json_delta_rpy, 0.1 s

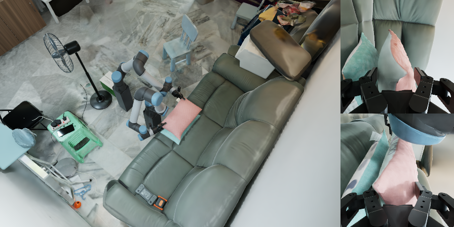R -74 -518 593, 94 -33 -8, 7 -5 100, 59. L 279 -485 577, -12 -99 -4, 7 -4 100, 63. Camera -780 -1187 2771, 34 29 -89, 64 -77 0

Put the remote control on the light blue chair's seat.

{"left": {"position": {"x": 0.0, "y": 1.5, "z": 0.0}}}
